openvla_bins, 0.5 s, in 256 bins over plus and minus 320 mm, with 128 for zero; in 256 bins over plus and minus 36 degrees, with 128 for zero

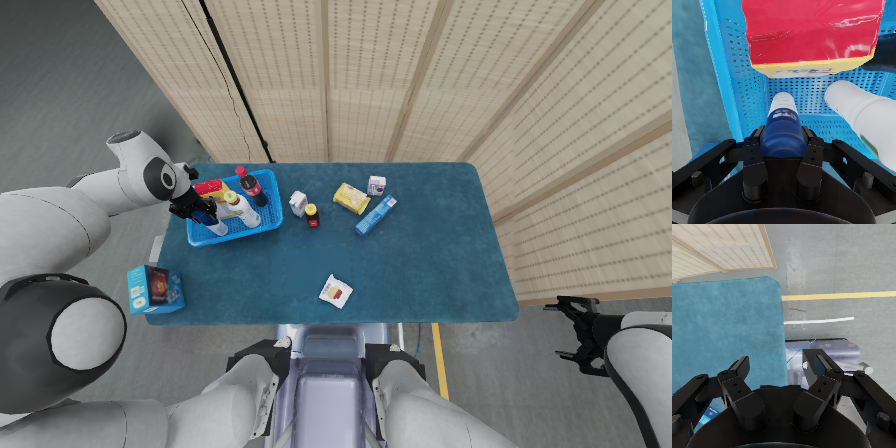R 509 247 485, -1 37 93, -5 93 -37, 85. L -472 -23 752, 4 54 84, 97 -23 10, 46. Camera 841, 1 -37 -93

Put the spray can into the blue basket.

128 128 128 128 128 128 255 128 129 129 128 128 128 255
